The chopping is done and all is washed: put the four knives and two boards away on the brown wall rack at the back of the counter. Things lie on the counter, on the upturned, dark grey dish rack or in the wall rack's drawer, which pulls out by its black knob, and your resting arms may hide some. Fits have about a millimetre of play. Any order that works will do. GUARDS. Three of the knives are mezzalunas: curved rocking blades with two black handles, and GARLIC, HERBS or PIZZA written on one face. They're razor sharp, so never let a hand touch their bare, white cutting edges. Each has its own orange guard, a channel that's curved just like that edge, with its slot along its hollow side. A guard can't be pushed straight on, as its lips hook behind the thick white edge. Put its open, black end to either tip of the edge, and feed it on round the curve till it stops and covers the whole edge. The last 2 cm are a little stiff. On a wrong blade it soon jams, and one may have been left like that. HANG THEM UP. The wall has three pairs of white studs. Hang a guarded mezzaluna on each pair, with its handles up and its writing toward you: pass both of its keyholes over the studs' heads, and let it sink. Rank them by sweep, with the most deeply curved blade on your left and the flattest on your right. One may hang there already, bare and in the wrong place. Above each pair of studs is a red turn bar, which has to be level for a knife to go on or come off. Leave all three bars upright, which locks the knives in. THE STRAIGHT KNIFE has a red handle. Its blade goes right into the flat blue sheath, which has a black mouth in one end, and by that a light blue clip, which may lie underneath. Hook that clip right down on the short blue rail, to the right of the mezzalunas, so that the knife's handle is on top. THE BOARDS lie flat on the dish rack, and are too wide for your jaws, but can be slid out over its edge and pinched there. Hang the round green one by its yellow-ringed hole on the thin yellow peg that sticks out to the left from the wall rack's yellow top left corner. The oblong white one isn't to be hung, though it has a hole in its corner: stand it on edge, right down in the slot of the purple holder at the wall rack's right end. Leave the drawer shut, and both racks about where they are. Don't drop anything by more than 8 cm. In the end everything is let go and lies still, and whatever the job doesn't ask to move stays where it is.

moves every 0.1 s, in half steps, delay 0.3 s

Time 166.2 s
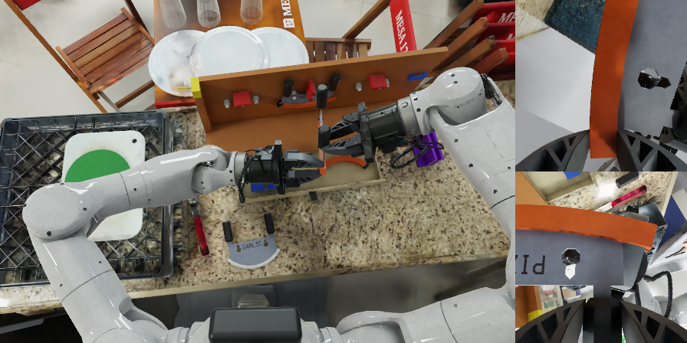C572 R535663313418556490492471405024e601615242 L539674303599484497488416553025e409655270

hold
L498494492496502500500
L500488485489502501500
L498484477489502501500
L497484475490502502500
L497490484495502503482
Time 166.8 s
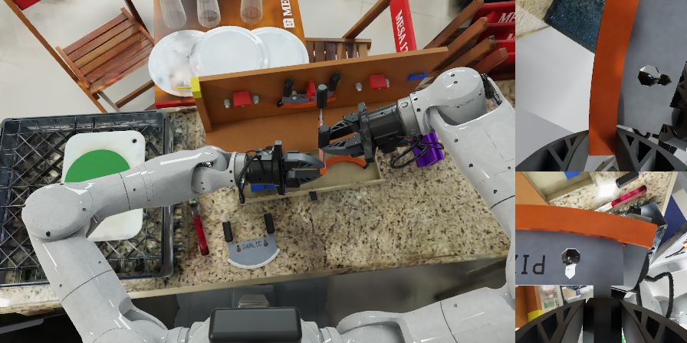C572 R535663313418556490492470405024e601615242 L539674302599484497488417554025e408655270

L497494493498502501482
L499502503500500500492
L501506506
L501510513504500500500
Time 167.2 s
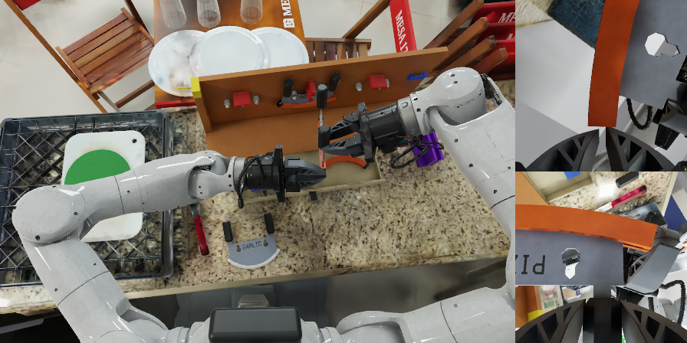C572 R535663313418556490492470405024e601615242 L539670298599485497490421560010e407652269

L501514517509500500500
L502512519508498498500
L503512521506498499500
R498500496 L503516521
